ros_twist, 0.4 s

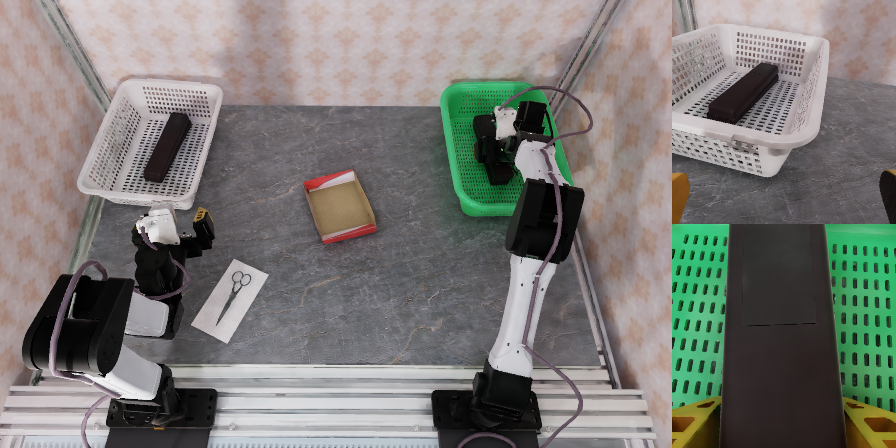R 620 -413 16, 61 7 -79, 10 -99 -1, 47. L 363 312 121, 98 11 -17, 12 -99 9, 97. Camera -140 -20 981, 49 0 -87, 1 -100 0

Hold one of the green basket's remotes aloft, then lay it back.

right_twist: {linear: {x: -0.018, y: 0.033, z: -0.011}, angular: {x: -0.01, y: 0.05, z: -0.10}}
right_gripper: {position: 0.001}
left_twist: {linear: {x: 0.000, y: 0.000, z: 0.000}, angular: {x: 0.00, y: 0.00, z: 0.00}}
left_gripper: {position: 0.097}
